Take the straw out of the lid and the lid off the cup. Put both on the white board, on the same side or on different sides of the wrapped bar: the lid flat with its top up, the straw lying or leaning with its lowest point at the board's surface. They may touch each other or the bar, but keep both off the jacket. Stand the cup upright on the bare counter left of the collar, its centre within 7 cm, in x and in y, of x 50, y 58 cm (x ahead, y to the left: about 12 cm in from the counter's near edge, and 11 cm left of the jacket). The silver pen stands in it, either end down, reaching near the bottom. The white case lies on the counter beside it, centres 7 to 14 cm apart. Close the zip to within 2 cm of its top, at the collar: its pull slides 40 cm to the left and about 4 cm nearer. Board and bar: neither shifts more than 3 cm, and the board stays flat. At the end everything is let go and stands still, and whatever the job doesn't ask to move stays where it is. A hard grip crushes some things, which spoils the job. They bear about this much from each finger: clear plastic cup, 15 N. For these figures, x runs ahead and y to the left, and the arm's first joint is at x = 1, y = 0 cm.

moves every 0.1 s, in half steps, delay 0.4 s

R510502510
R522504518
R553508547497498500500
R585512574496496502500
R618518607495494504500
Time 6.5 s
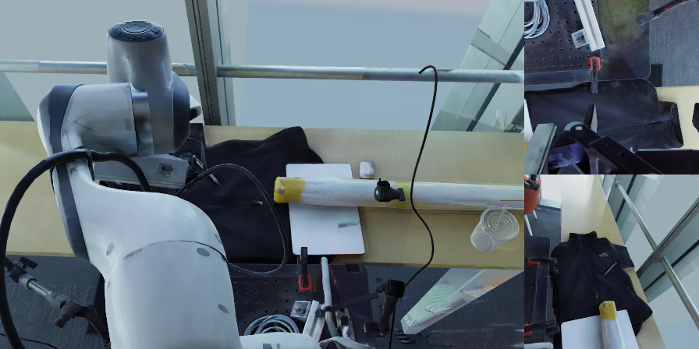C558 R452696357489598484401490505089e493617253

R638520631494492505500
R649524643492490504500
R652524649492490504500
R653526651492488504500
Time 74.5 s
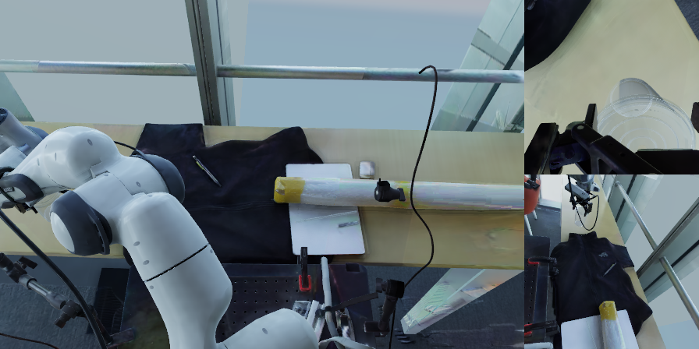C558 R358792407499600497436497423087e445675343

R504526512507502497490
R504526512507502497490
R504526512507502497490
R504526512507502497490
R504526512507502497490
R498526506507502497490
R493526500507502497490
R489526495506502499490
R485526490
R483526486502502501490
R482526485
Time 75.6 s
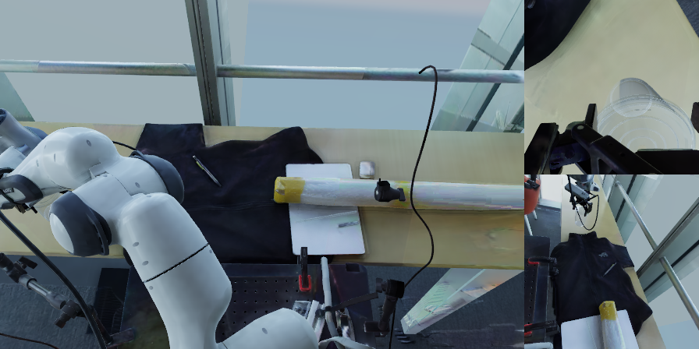C558 R358792407499600498436497423087e444675343

R481526482499502502490
R481526479497502505490
R482524480494502505490
R482524480491502509490
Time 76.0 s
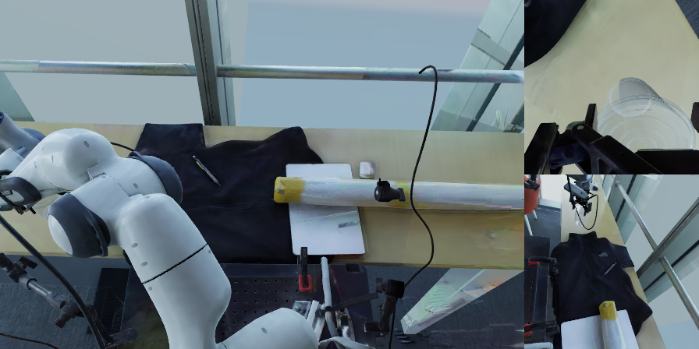C558 R357792407499600498436498423087e444675343

R482524480491502509490
R484524481493502507490
R485524482493500507490
R487524481494500505490
R487524481494500505490
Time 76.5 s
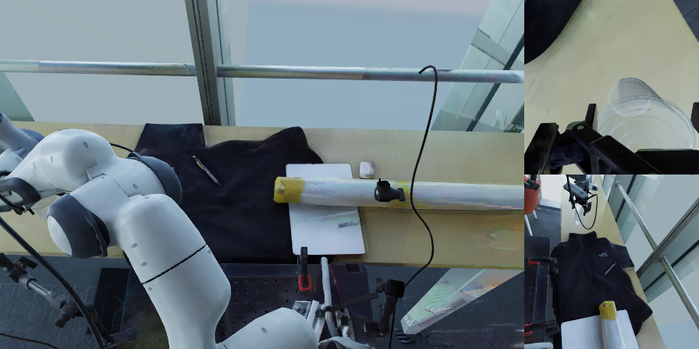C558 R356792406499600498436498424087e444675342

R487524481494500505490
R487524481494500505490
R487524481494500505490
R487524481494500505490
R485524482494500505490
R487524481494500505490
R485524482494500505490
R485524482494500505490
R485522480490500508490
R483522479489500509490
R483520479488500511490
R485520480486500512490
R485520480485500511490
R485518480484500513490
R486518478485500511490
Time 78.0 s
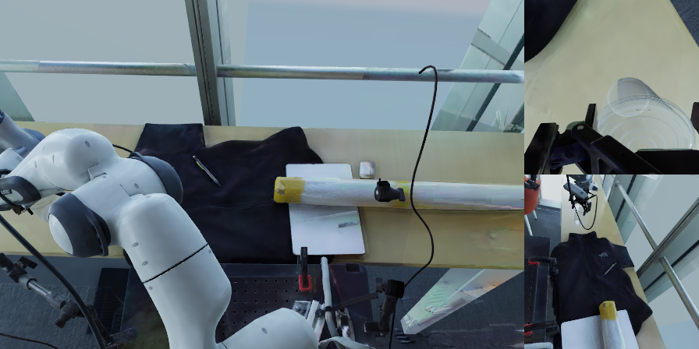C558 R356792406497600497435496424086e444676343

R488520479485498511490
R489520480489498509490
R491522481490498508490
R491524481492498504490
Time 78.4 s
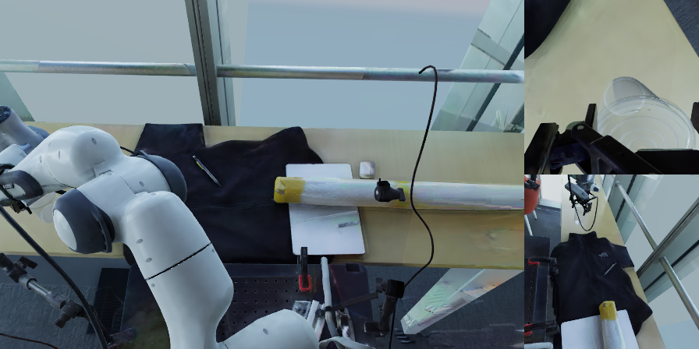C558 R355792406493600493435490425086e446676344

R491524481492498504490
R491524481492498504490
R491524481493498503490
R491524481493500503490
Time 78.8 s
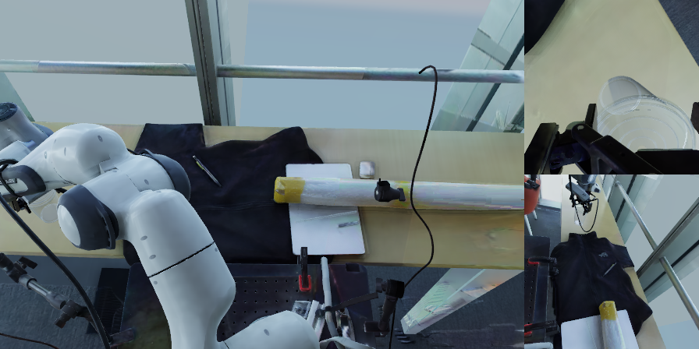C558 R355791405490599490436486425086e447676345

R491524481493500503490
R491524481493500503490
R491524481493500503490
R491524481493500503490
R491524481493500503490
R491524481493500503490
R493516485493500503490
R496510492493500503490
R497504493493500503490
R500498497
R500490497493498503490
R500482497493498503490
R501460496497498500490
R502438497501498496490
R503442495
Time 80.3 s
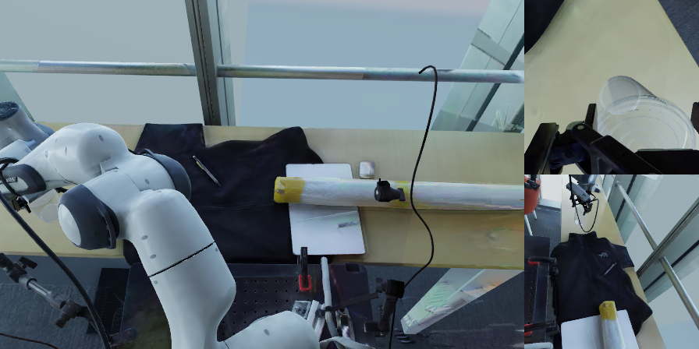C558 R355791406490599489435485425086e447676345

R506450495
R509466491
R508478489
R508482489
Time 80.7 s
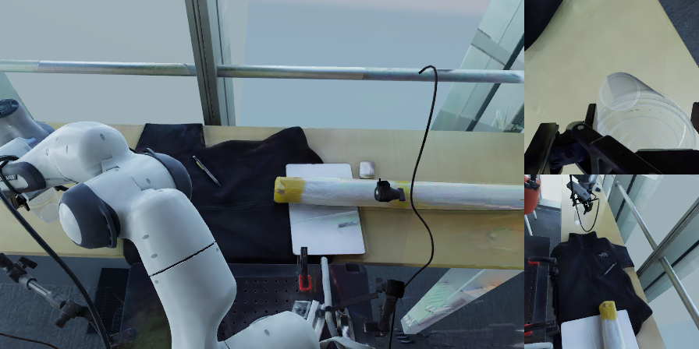C558 R354788406489599490436485425086e447675345

R508482489
R507482490
R506486492
R505492493
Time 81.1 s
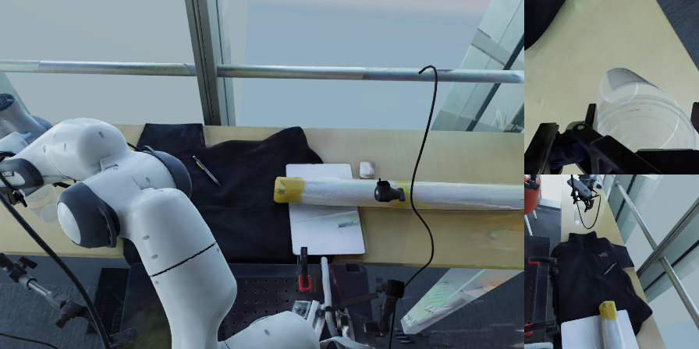C558 R354785407489599490436485425086e448673345

R505498496
R504502498
R503504500
R502502504
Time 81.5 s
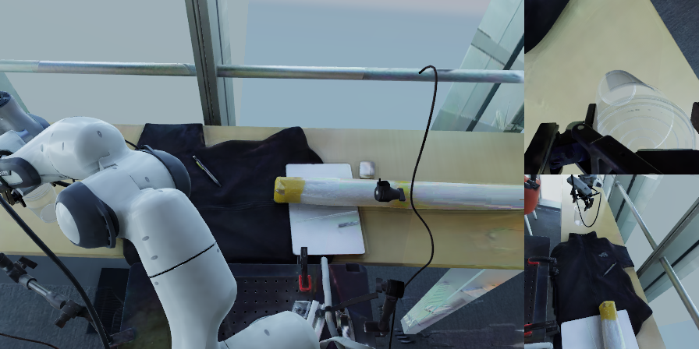C558 R354783406491599489437486424086e448672344

R501502506
R501500506
R501500506
R499500504
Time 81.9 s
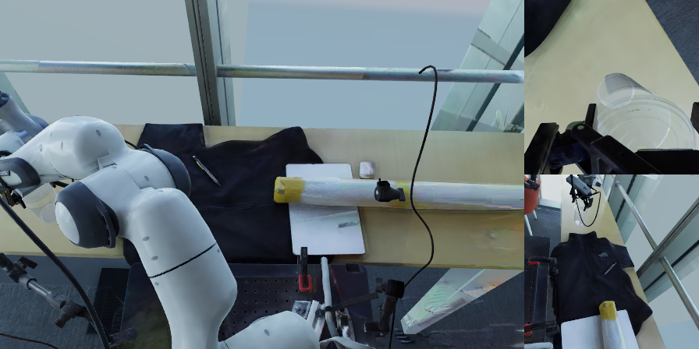C558 R355783405492599489436486424086e448671344

R499500504
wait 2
R508498503500504500490
R519494504501506498490
R553484505501516496490
R581474506503524492490
R626464505502534490490
R658456501501542488490
R684456492498548489490
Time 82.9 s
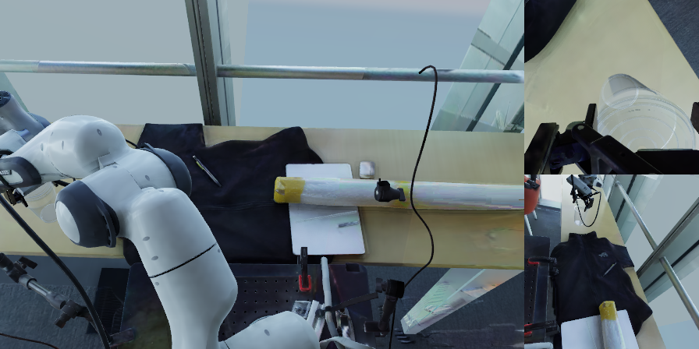C558 R357783406492599489434487426086e449670344

R697458484498550489490
R699466474496552492490
R698472465496552495490
R694480460497552498490
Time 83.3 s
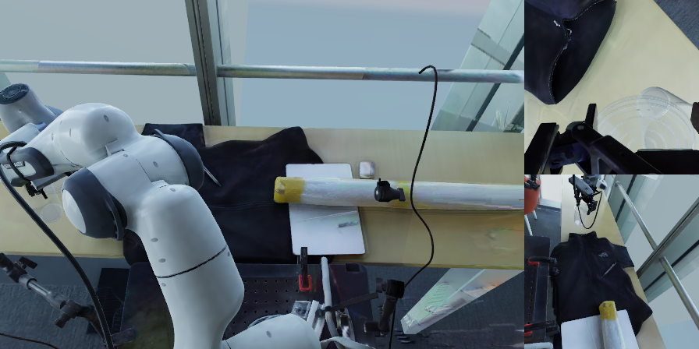C558 R374779410497600492422492438086e456660344

R691484458497552500490
R686490457500552503490
R684494458501552506490
R681498458501550506490
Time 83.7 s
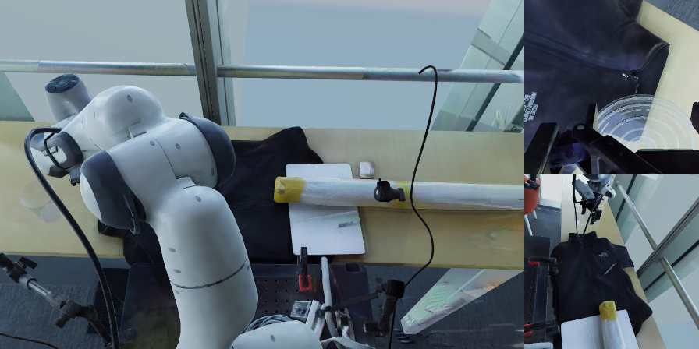C558 R404775410500599490408496461086e468644340

R678502459503550507490
R675506459504550508490
R671512461504548508490
R671516461507546507490
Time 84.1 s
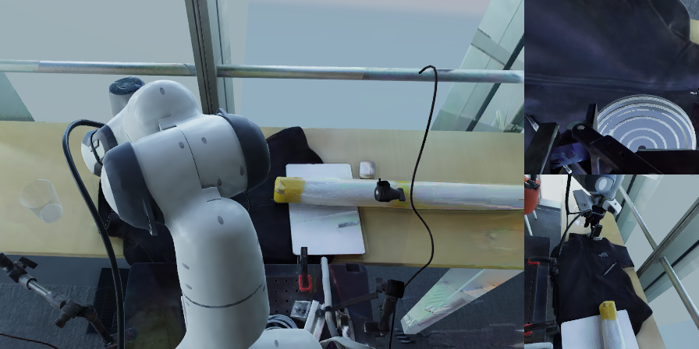C558 R435775407497599489401495489086e479634334

R669520465508546506490
R668524466509546504490
R667528468508546503490
R664534471509548501490
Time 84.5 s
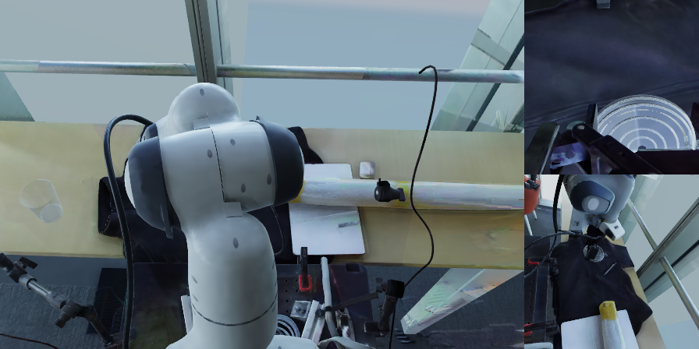C558 R465777402491599491402493518086e489628329

R665540474508548499490
R664552476508550496490
R661564479505550493490
R649580483501548491490
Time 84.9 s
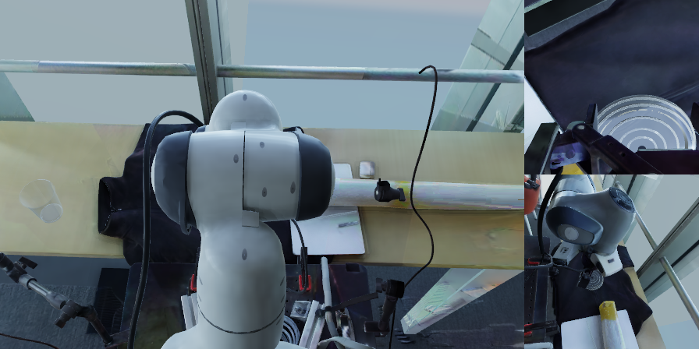C558 R494781396489599497411491544086e498626327

R638592487500546490490
R610600497500540490490
R587604508499532492490
R556600517499520494490
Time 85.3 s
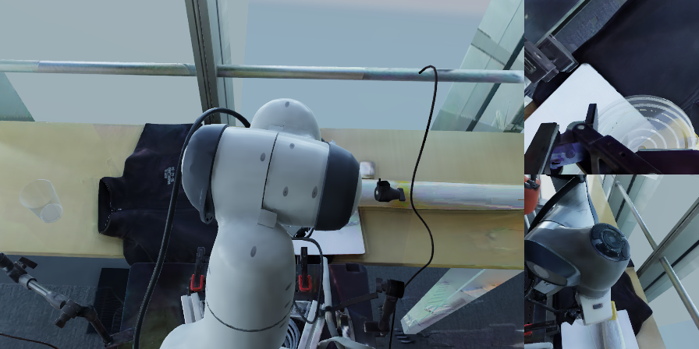C558 R521787390492600502427492568086e506628328

R536592523500512497490
R518578527501506498490
R508566527
R501556530
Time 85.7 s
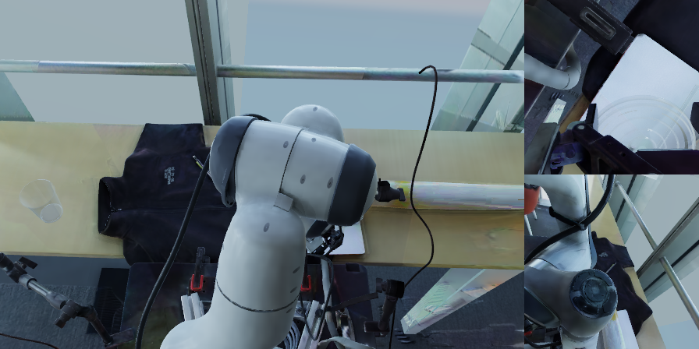C558 R539798384497600502443497582086e512635335

R497548529
R494538530
R491530530
R489522529503498502514
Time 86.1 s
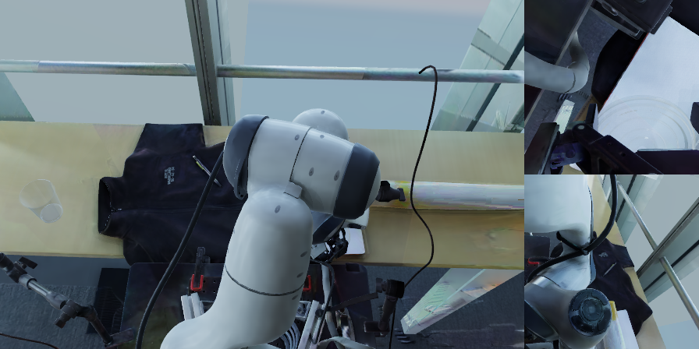C558 R543807383499600501446499584086e516642341

R489520529
R489518526
R489518526
R489518522
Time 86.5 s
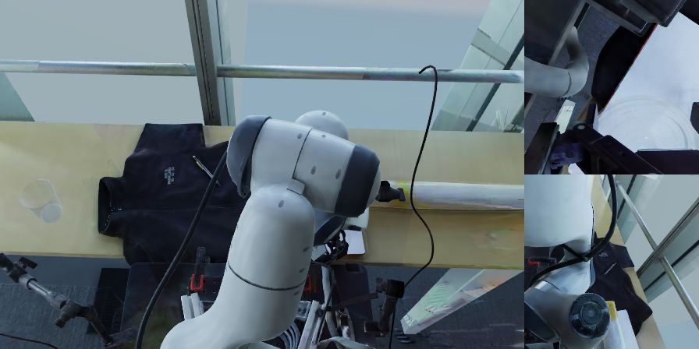C558 R544810383500600500447500585086e516645343

R495514514
R500510507
R500506503
R500506500
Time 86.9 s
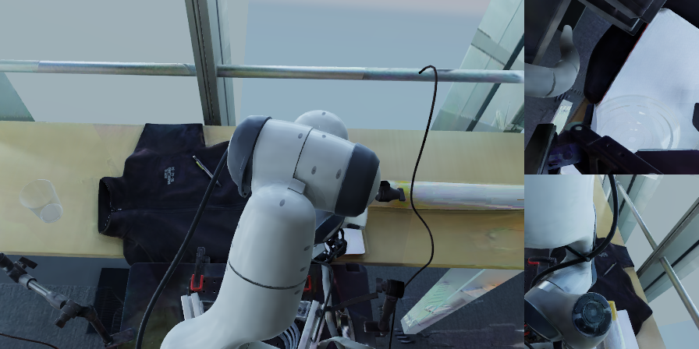C558 R543811385499600501446499584089e517646343

R498506499
R498506499
R498504499
R498504499
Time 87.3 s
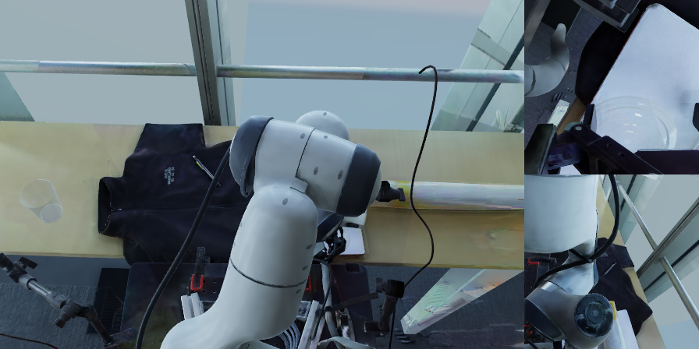C558 R543811387499600502447498585089e517647344

R498504499
R498504499
R498504499
R498504499
R498504499
R498504499
R498504499
R498504499
R498504499
R498504499
R498492499
R498478499
R498444499
R500410500500496497500
R505366511497482480500
R507330515493470468500
R507316535491456457500
R503318551489448453500
R516336568482448473487
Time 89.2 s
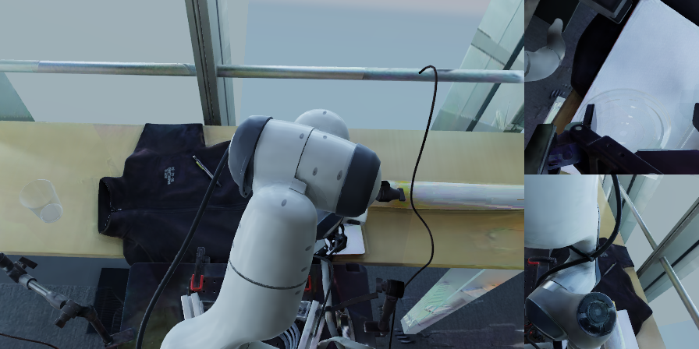C558 R544808389500600504445497584089e515645342

R538356578472452490487
R573390598467452509481
R605414618463450521490
R617468629471444521484
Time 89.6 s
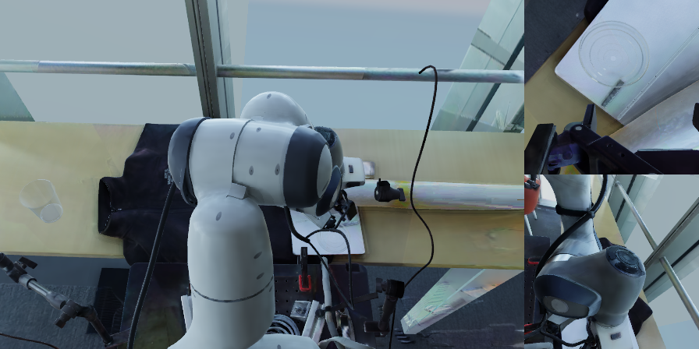C558 R548786400521598504427513568088e498635338

R616518638479440519493
R605570632488438514492
R592600626495440511500
R575606606497448508500
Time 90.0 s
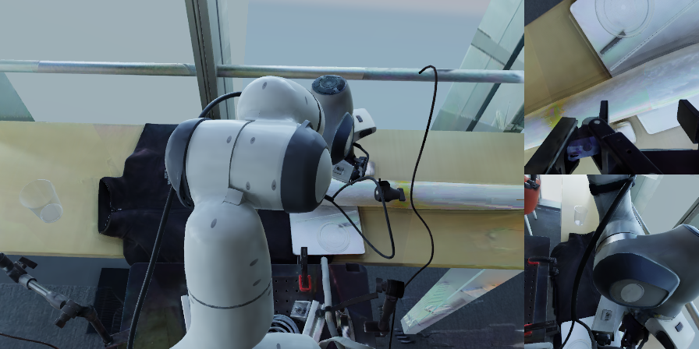C558 R556770416519598496412518544066e499635337

R563598591501456506500
R549576569502468504500
R537558555502478501500
R526534540502486501500
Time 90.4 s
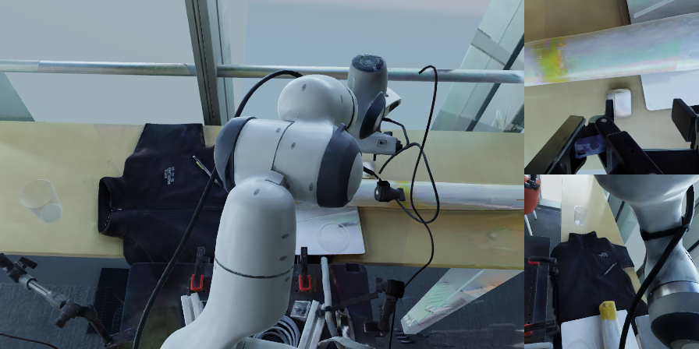C558 R572779434513599497402513514058e512651347

R517516531501492498500
R511498522
R507484517
R505476511
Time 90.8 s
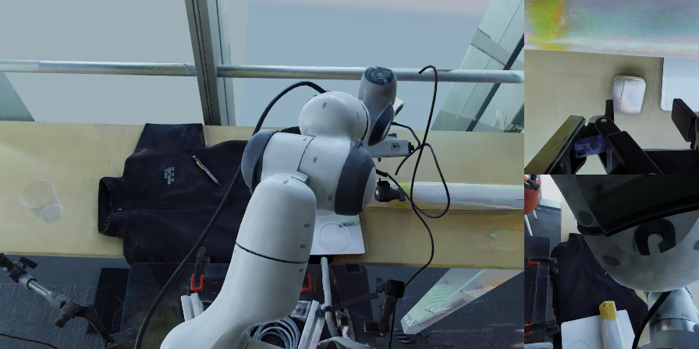C558 R579794442510599500401510498058e521667353

R504474508
R504474505
R502476504
R502478501
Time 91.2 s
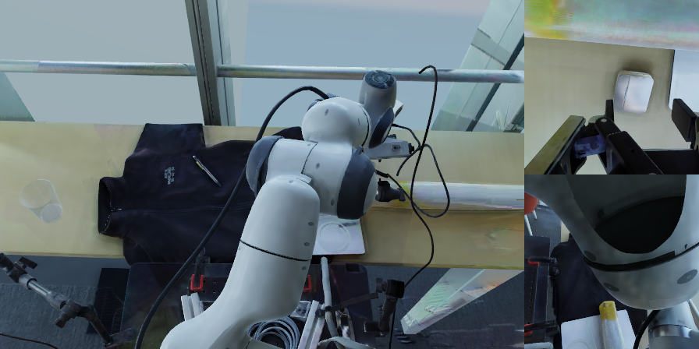C558 R580798444510599501401510496058e522673355

R501482496
R500486493
R500490490
R501492491
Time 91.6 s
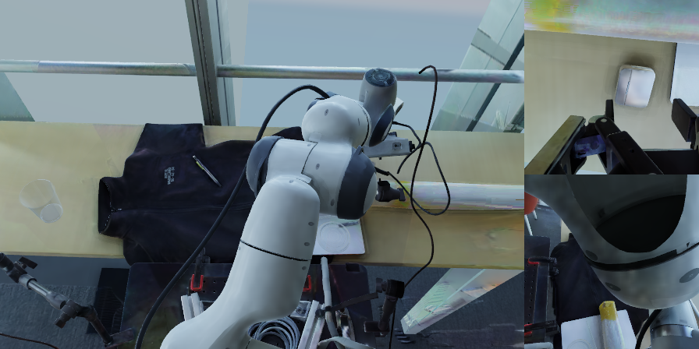C558 R580797446511599502401511496058e522673355

R500496493
R500498493
R499500494
R499502494
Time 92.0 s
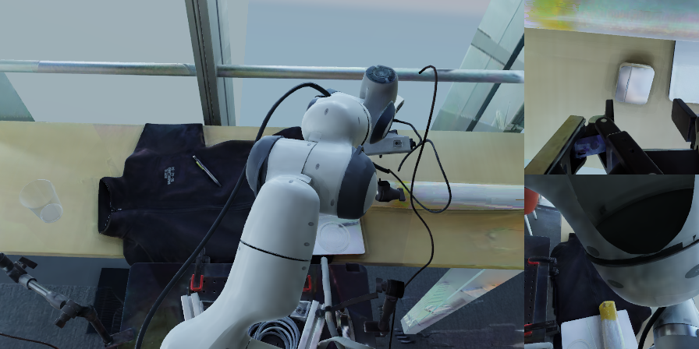C558 R580795446510599501401511496058e522672355

R498502496
R498500496
hold
hold
hold
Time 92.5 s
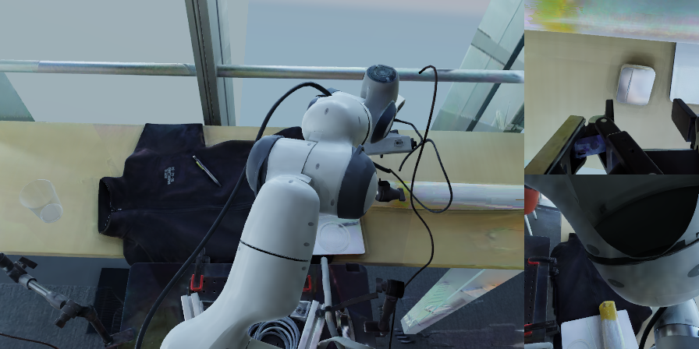C558 R581795445510599501401511496058e522672355

hold
hold
hold
hold
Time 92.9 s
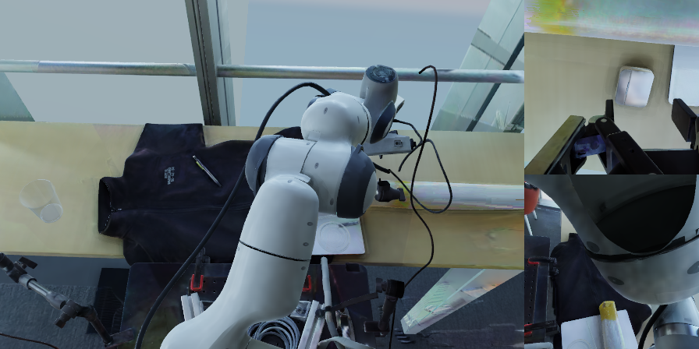C558 R580795445511599500401511495058e522672355

R502514504502504501500
R504526505502510501500
R508554506500522503500
R512580511502532504500
R514592515502528504500
R515594520502520504500
R516582523503512502500
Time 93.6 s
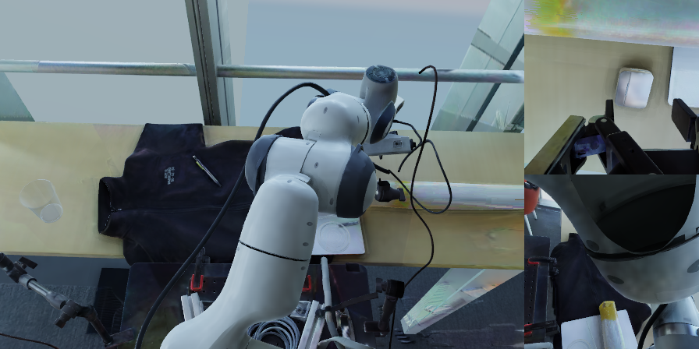C558 R580796444511599500401511497058e522672355

R514568525505510503500
R512552525505508503500
R512542525505506503500
R508532523505506503500
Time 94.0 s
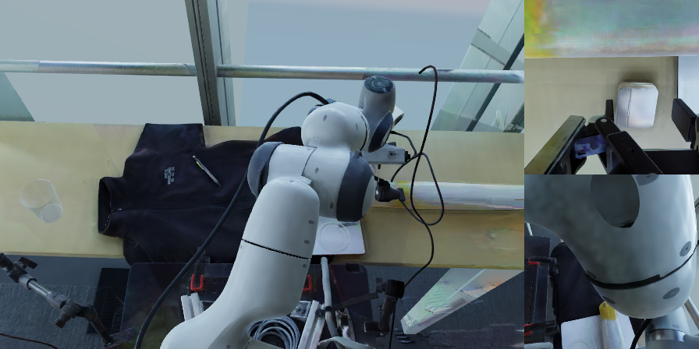C558 R581806443510599497401510507058e523679356

R508524520505506503500
R506518519505506503460
R505516518505506503460
R504514515504506505460
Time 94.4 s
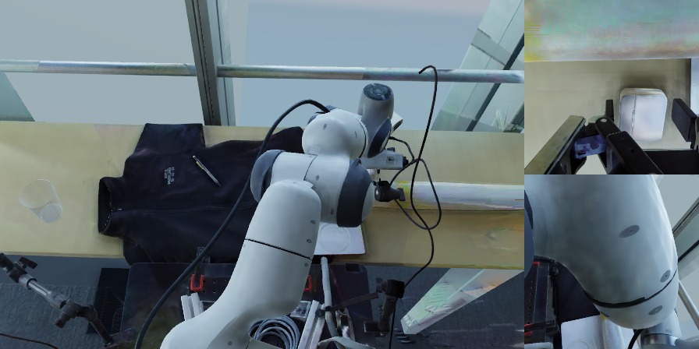C558 R582812443511599497401511508058e524686357

R504516515504506505460
R504516515504506505460
R502516514503504502460
R501516513503502502460
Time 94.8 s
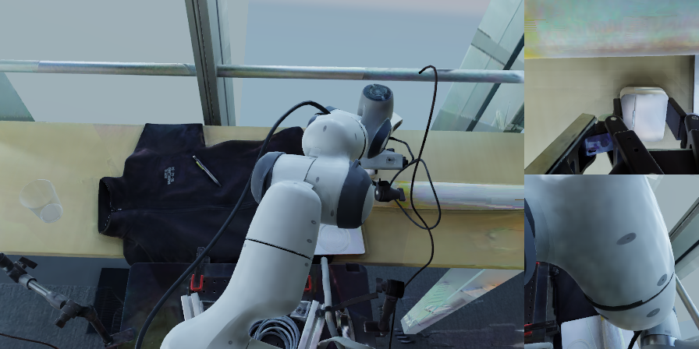C558 R582813444511599497401511508043e524687357

R500516510
R499516509
R499516509
R498516506
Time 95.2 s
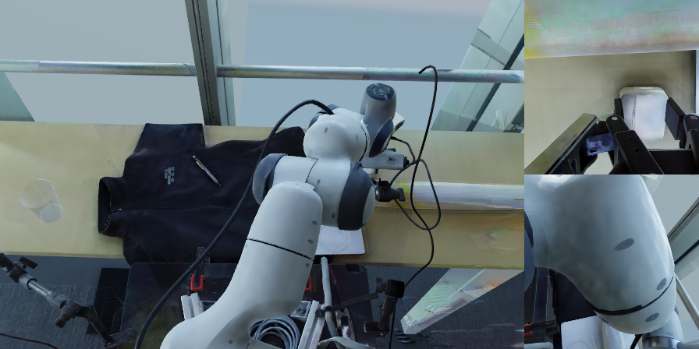C558 R583813444509600498401510510043e525688357

R497506508
R495496507
R495482507
R493466507
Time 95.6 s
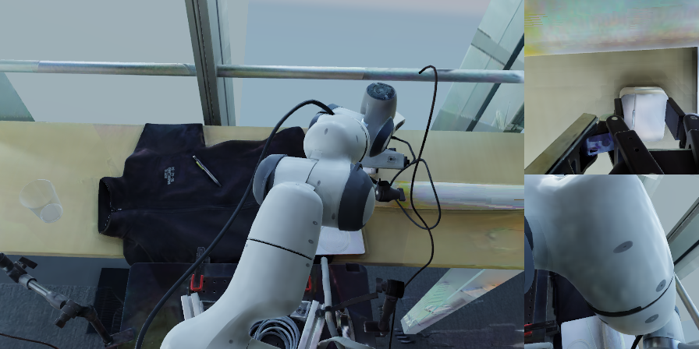C558 R583813445509600498401509510042e525689357

R493462507
R491456506
R491458506
R490462503
R490468500
R490472498
R488472496
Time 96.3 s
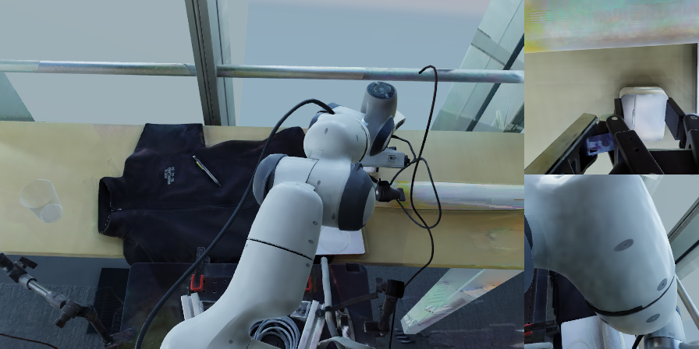C558 R583812446509600498401510510042e525689356

R488474496
R488480496
R491490496
R493498495
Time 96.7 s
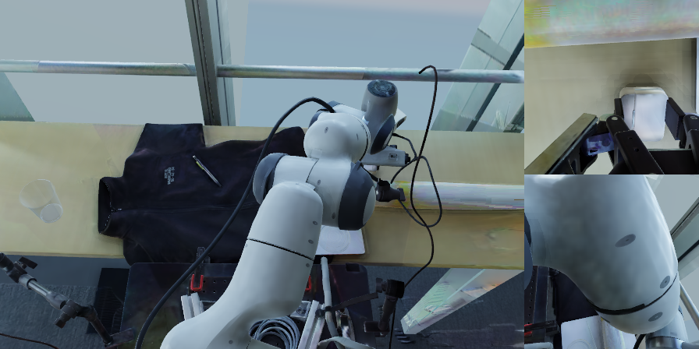C558 R583810446510600499401510511042e525687356

R498504496
R501506498
R503504502
R504502505
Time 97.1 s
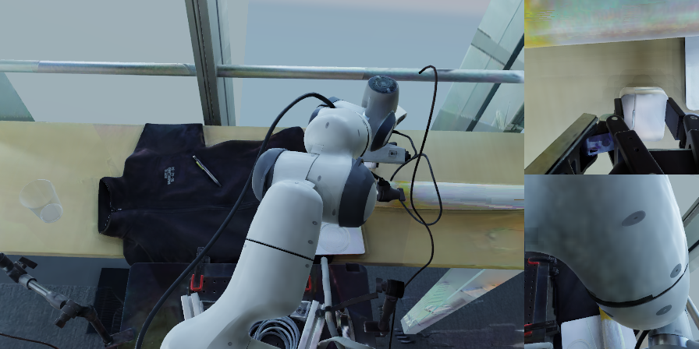C558 R582807446508600499401508511042e524684356

R504502505
R504502505
R504502505
R505502506
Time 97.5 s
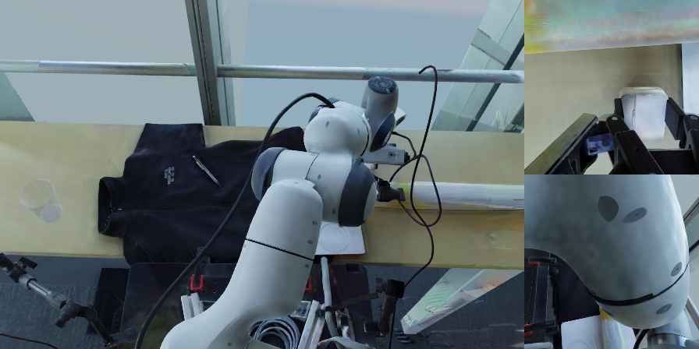C558 R581807445508600498401508511042e524683356

R505502506
R501488506
R497476505
R483442503501496498490
R470408498
R429378487498488499490
R392358476496480499490
R352366460494472498490
R324380447494466498490
R308408436494462498490
